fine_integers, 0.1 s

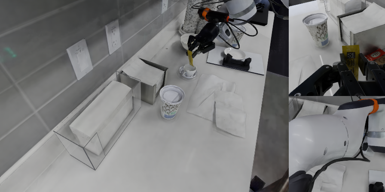R 658 17 144, -12 91 -39, 99 8 -12, 27. Camera 269 606 584, 52 -43 -74, -62 -79 2
65796,1684,14442,-14694,-14689,-8367,2670

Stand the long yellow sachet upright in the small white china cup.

65965,1807,14157,-14723,-14719,-8365,29
